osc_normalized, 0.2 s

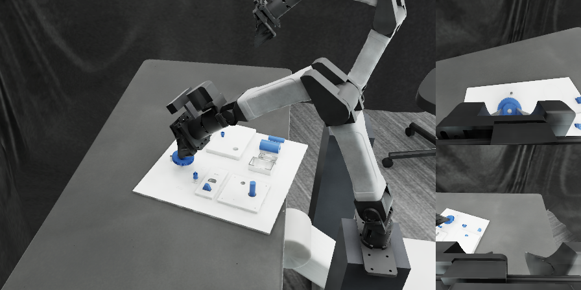R 318 -360 228, 74 4 -67, 2 -100 -4, 74. L 492 44 63, 71 -28 -65, -37 -93 0, 30. Camera 287 999 829, 9 -79 -61, -99 -12 0

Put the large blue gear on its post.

[0.000, 0.000, 0.000, 0.000, 0.000, 0.000, -1.00, 0.000, 0.001, -0.039, 0.004, 0.008, -0.004, 1.00]
